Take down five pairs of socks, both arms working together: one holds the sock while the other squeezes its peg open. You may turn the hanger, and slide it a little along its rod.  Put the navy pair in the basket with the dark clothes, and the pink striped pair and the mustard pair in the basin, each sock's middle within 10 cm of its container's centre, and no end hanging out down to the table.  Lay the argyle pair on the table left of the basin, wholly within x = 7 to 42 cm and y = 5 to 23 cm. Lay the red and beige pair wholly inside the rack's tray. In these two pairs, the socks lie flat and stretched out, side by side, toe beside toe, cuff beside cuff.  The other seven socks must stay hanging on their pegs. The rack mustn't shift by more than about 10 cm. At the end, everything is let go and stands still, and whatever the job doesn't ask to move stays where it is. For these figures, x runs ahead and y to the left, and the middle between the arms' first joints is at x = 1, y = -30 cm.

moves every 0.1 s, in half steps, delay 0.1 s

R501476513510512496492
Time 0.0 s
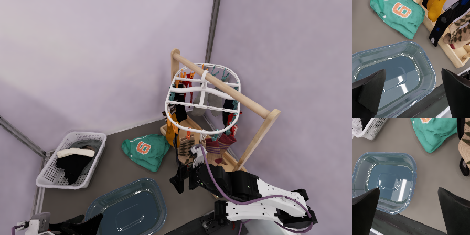C547 R506656318430542558571540557087 L431651279520523595588453493086

R500452526519524491492
R503428540529538488488
R506406554534548490493
R517404563539556490488
R528404568541558491492
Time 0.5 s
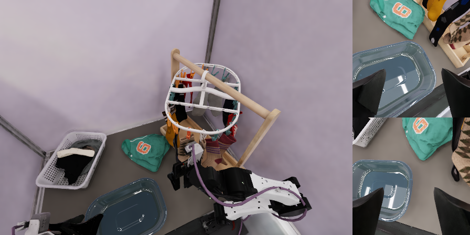C547 R503647321441539571581527552072 L431651279520523595588453493086

R531404565541558491487
R532404563543556490492
R531402561543552490487
R533402557546548489492
R533400555549538492488
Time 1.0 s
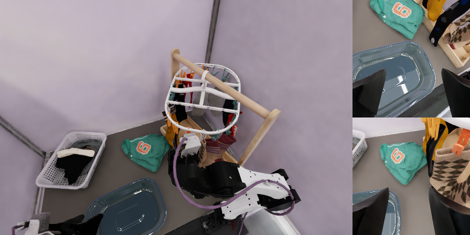C547 R503633330465525590594511533052 L431651279520523595588453493086

R532398554551528491492
R533394555547528496490
R533394555542530498494
R531398556534536501500
R529414555528536501500
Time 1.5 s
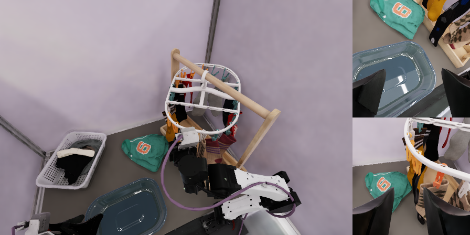C547 R505618338478502598598499522041 L431651279520523595588453493086

R533424555522538500500
R533432555519538501500
R531442552517540501500
R531448552515540500500
R540452560513546501500
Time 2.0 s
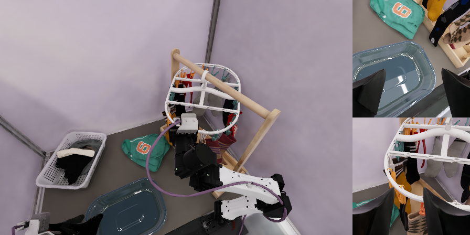C547 R509607349502490599600499498041 L431651279520523595588453493086

R551456569511550500500
R554456548508538506500
R561454547507534509500
R562460549507532509500
R555464555504532506500
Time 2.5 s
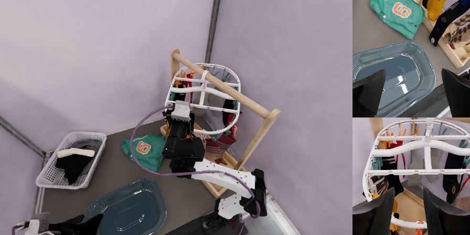C547 R514605359525486596597498474041 L431651279520523595588453493086

R550476568502530501500
R542482572501524498500
R543482574501520498500
R529482560501512498500
R516486556
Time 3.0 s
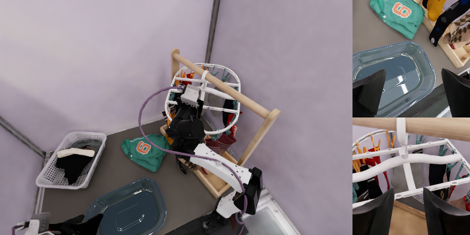C547 R526602372547487587588501453041 L431651279520523595588453493086

R506486552502496494500
R506484552502494494500
R504486547504494495500
R498488540502492494500
R496490535502492496500
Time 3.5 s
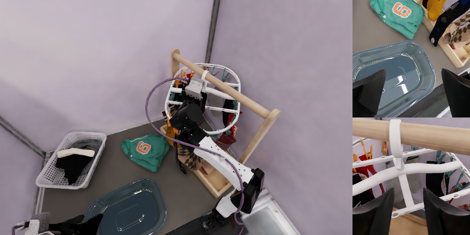C547 R530601379550487585586500449041 L431651279520523595588453493086

R498486532503492497500
R501482529504492500500
R502484527504492500500
R503482525503494499500
R500484520503494499500
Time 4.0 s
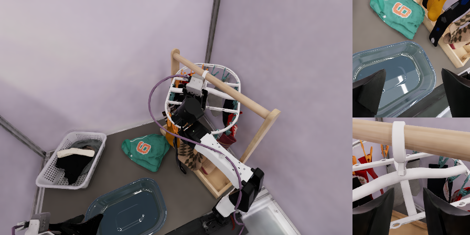C547 R532601384550487586587499450041 L431651279520523595588453493086

R496486516503494499500
R495486511503494499500
R496486509504494500500
R497484507504494500500
R498484506504496500500
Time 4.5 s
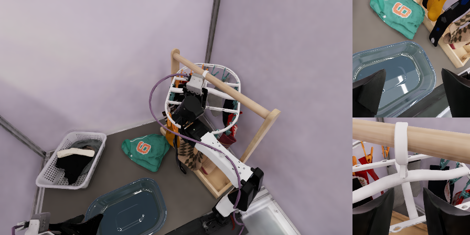C547 R532602385549487586587498451041 L431651279520523595588453493086

R498486504
R498490504
R499496502
hold
hold
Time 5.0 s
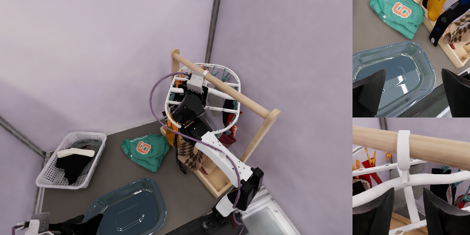C547 R531600386547485587588499452041 L431651279520523595588453493086

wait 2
R506500516
R513502531
R518502544
R516506550
R512506550
R512506550499494502500
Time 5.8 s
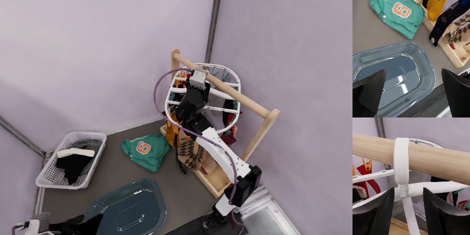C547 R535600393549485586587499450041 L431651279520523595588453493086

R505504535499494502460
R500504520501494503460
R494502504501496503474
R497502501499498502485
R497502501499498502485
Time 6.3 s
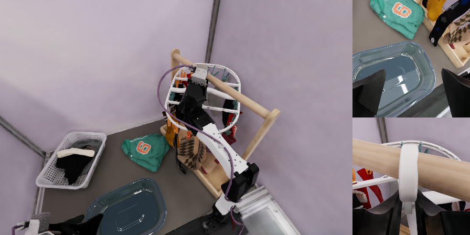C547 R536600398547485587588499452016 L431651279520523595588453493086

R497502501499498502485
hold
hold
hold
hold
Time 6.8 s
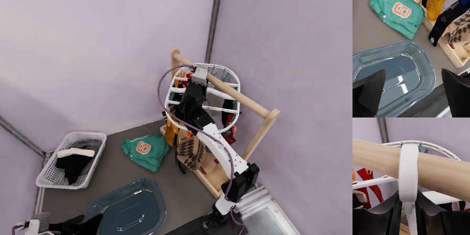C547 R536600398547486587588500452016 L431651279520523595588453493086

R500492500
R500484500
R494480508
R489478515
R484478524
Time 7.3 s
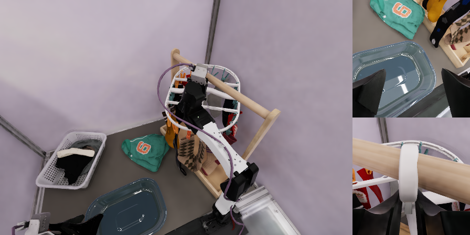C547 R536600399547488587588497452016 L431651279520523595588453493086

R478478526507498503490
R477478525509496504490
R475480524511494505490
R474482520511494505490
R472484521513492505490
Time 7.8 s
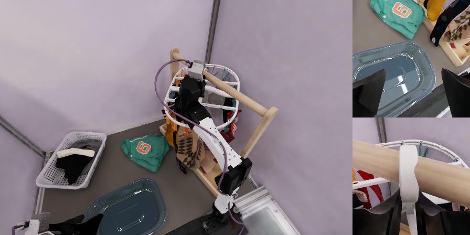C547 R535600402550489586586495449016 L431651279520523595588453493086

R475484518513492505490
R479490515514492504490
R479496513512490503490
R478502512511490505490
R478502512511490505490
